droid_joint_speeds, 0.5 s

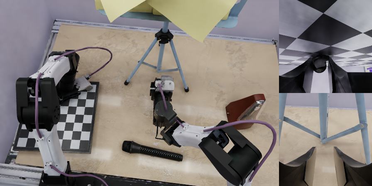R joints 49 117 53 63 46 0, 415 -9 127, 100 6 -2, 6 -100 1, 32. L joints 6 123 87 -68 -19 53, 311 421 32, -27 30 -91, -76 -65 1, 24. Camera 0 32 918, 40 4 -91, 11 -99 0

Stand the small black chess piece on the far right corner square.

[0.00, 0.01, 0.00, 0.01, 0.02, -0.01, 0.63, 0.07, -0.27, -0.01, -0.01, 0.30, 0.12, 0.81]
